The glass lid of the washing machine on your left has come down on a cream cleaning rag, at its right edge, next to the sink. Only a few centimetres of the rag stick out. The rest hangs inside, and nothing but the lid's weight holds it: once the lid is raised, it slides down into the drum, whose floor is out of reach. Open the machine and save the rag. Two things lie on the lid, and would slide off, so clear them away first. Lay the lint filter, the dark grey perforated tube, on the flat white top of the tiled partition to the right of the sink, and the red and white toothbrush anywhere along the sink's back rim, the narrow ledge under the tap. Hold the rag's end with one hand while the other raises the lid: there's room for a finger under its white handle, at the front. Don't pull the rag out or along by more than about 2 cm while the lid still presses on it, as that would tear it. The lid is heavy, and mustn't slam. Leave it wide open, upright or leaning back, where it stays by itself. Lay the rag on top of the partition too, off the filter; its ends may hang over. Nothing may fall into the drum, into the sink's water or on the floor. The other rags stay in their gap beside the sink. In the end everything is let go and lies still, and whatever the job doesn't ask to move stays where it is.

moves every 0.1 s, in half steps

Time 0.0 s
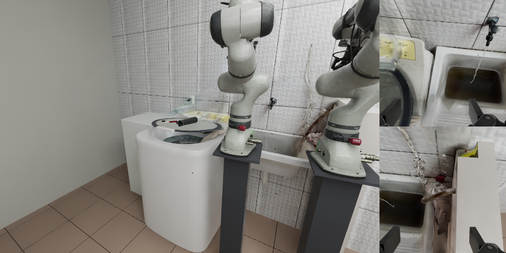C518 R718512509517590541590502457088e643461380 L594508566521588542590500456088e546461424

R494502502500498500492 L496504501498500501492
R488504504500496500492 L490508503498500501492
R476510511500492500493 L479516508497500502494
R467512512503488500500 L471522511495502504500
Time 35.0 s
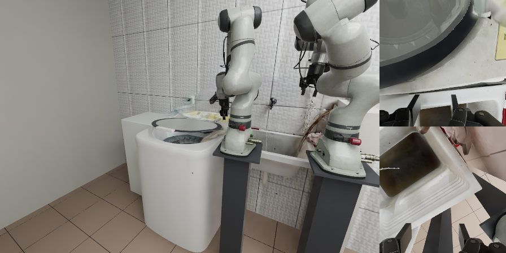C518 R674539513486599497542503409064e618455416 L568590587517594528550467580044e566438507

R443532530498516514500 L436492480
R443532530497516517500 L434494481
R443532530497516517500 L434492481503500500500
R444532532496516515500 L434492481
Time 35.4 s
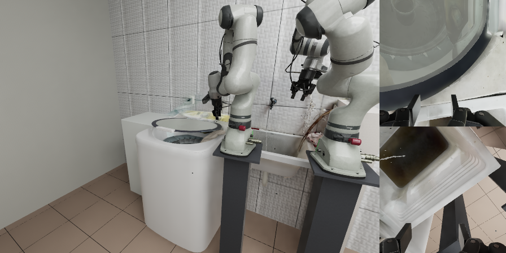C518 R661546519474597497530505405064e621451420 L554589583516594529550467580044e565437503

R444532532496514515500 L440494482
R441534531496514515500 L442494486
R444534532496516515500 L438494484502502499500
R444532532498516514500 L434492481
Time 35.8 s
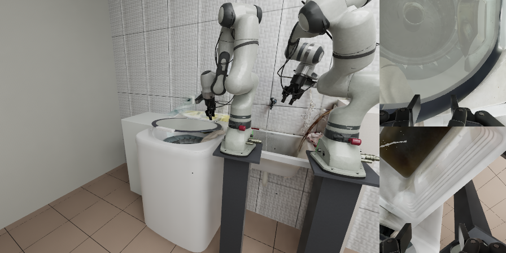C518 R649553525463593498518505402064e626447425 L541588578517594530550466579044e564437501

R444532532498516514500 L433492483
R445532530496516515500e535476531 L434492484502500499500
R444534532496516515500e542474536 L434494484
R442532533497516517500 L433494483
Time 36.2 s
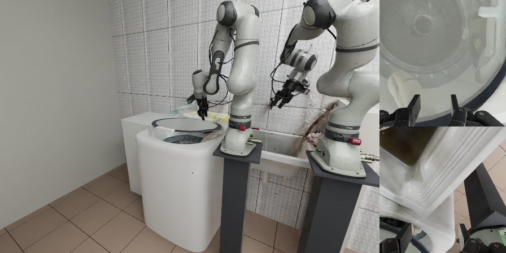C518 R637559531452588501506504400064e632443431 L527587574517594531550465579044e561437499

R443532530496516515500 L435494483503500498500
R443532530496516515500 L436494480506500495500
R445532533498516514500 L438496474511500494500
R444534532498516514500 L440496472514498495500
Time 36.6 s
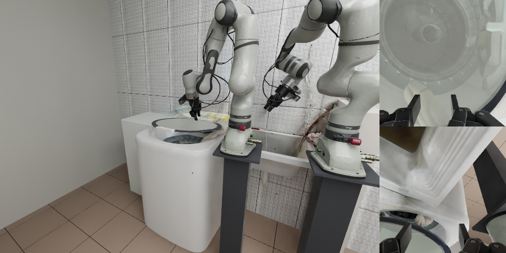C518 R625565537443582505494501400064e641439440 L513586568519592536548460578044e556437497

R444534529498512511500 L446496470517498493500
R443534530499510508500 L450496470518498491500
R445534530499508506500 L445494466521498492500
R452532526 L444496464521498492500
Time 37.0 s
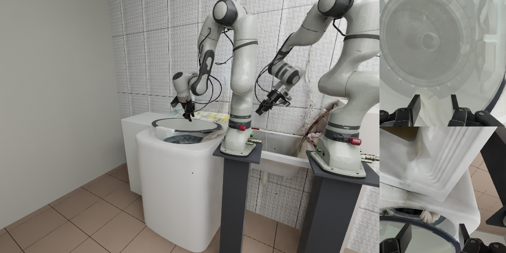C518 R613572542440579507488500401064e659438454 L502584561523585548544447572044e551437495

R470516520501504502500 L467498482512498493500
R465524521 L464498482512498493500
R447532519500502497500 L458496476517498493500
R431534524 L439494458523496491500
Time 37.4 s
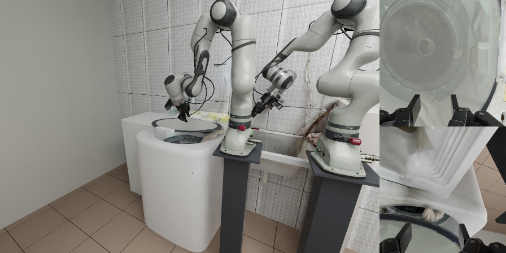C518 R603577546439579509486500401064e680443470 L494583555526577558539437567044e545439492

R446538528500504500500 L437498455523498491500
R453536530500506500500 L442496466521498492500
R444534529 L442494466521498492500
R441534524502504499500 L443496460520498493500
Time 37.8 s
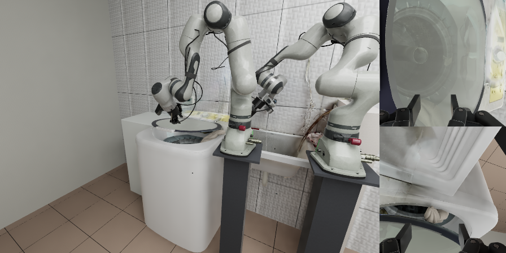C518 R591584551440579511483500402064e680452485 L482582546529565570534425556044e533443488

R443536527 L447498462518498491500e445528493
R447538529500504500500 L445496466518498491500e444532494
R445536530500504500500 L441496464520500490500
R443534527 L439498461521498492500
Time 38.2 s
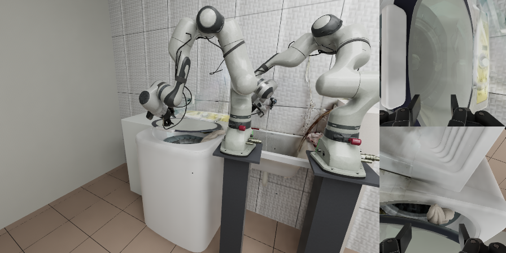C518 R580591556440579512480500402064e675462496 L471581538532553579528415545044e522449485

R445538523500504500500 L444500457523498491500
R452542523 L451506467523498488500
R454542522 L454510472525498487500
R462540516 L461524477525498487500
